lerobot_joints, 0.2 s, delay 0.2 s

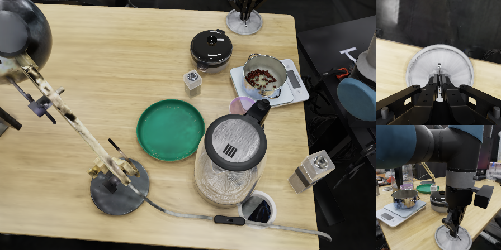R joints -232 -77 126 -139 -90 26, 384 -273 31, 0 0 -100, -98 -22 0, 4. Camera 509 521 789, 4 -45 -89, -100 -7 -1
{"j1.pos": -231.9, "j2.pos": -76.9, "j3.pos": 126.2, "j4.pos": -139.4, "j5.pos": -89.9, "j6.pos": 25.6, "grip.pos": 5}

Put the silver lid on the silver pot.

{"j1.pos": -231.9, "j2.pos": -80.2, "j3.pos": 125.0, "j4.pos": -134.8, "j5.pos": -89.9, "j6.pos": 25.5, "grip.pos": 0}
